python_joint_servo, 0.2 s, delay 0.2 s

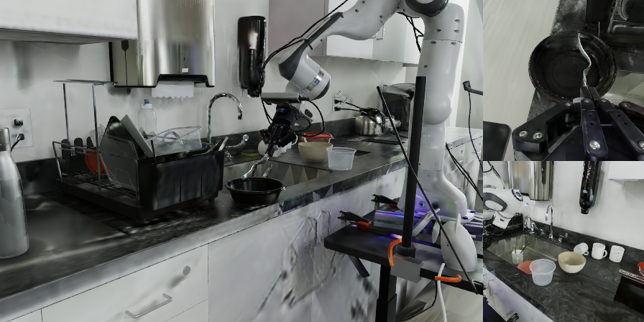R joints 21 -5 5 -146 69 133 55, 370 327 126, -11 71 -70, 99 13 -2, 2. Camera -403 1349 353, 65 -74 -20, -75 -66 1
arm.servo_j([0.375, -0.086, 0.089, -2.544, 1.206, 2.316, 0.962])
arm.gripper.move(0.002)

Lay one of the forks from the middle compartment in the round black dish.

arm.servo_j([0.379, -0.082, 0.087, -2.549, 1.255, 2.320, 0.931])
arm.gripper.move(0.000)
